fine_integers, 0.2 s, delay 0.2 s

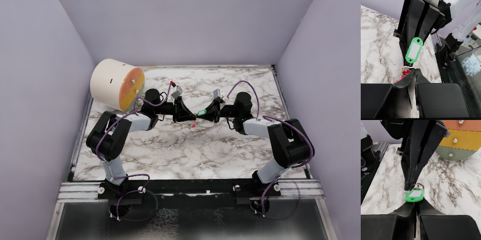R 292 -47 189, 5 100 -1, 100 -5 -2, 2. L 282 -18 195, -7 -100 0, -90 6 44, 4. Camera -173 44 954, 50 -1 -87, -2 -100 0
29217,-4736,18902,-12611,-11799,-12242,181,28226,-1826,19499,13530,-9097,8204,364

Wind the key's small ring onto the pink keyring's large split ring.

29264,-4783,18900,-12627,-11788,-12255,0,28170,-2037,19005,13607,-9129,8249,0
